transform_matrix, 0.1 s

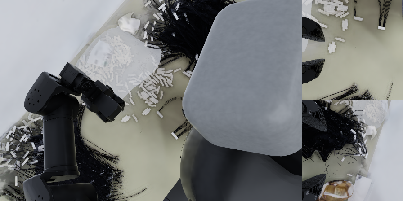R 264 -447 245, 52 20 -83, 37 -93 0, 92. L 305 108 57, -42 3 -91, 7 100 0, 37. Camera 145 116 937, 11 -13 -99, -78 -62 0
right matrix: 0.770 0.368 0.522 0.264 0.306 -0.930 0.204 -0.447 0.560 0.003 -0.828 0.245; gripper: 0.092
left matrix: -0.903 0.066 -0.424 0.305 0.061 0.998 0.026 0.108 0.425 -0.003 -0.905 0.057; gripper: 0.037

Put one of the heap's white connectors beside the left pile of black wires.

left matrix: -0.899 0.111 -0.423 0.303 0.103 0.994 0.041 0.101 0.425 -0.007 -0.905 0.052
